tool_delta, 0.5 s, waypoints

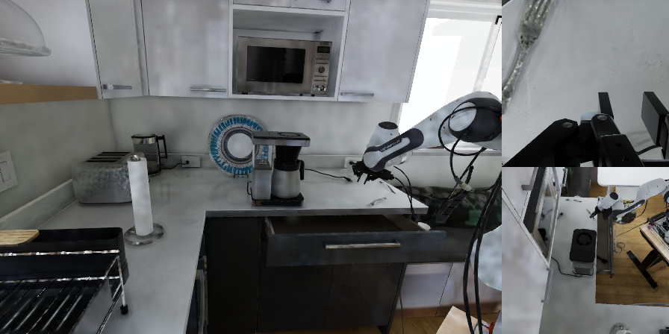R 569 407 1138, 6 87 49, -89 -18 43, 28. Camera 716, 1 30 95, 100 -3 0

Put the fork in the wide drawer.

R467406530527515550501
